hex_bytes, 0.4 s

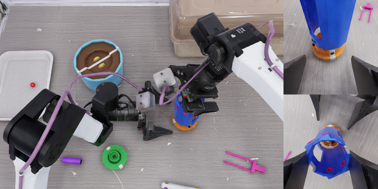R 96 708 313, -50 86 -14, -28 -1 96, 71. L 45 817 313, 99 10 1, 1 1 -100, 88. Camera 856, -3 90 42, 100 4 0

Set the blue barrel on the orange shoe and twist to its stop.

7CB7F98738087DF7E55A4800800800800800800054
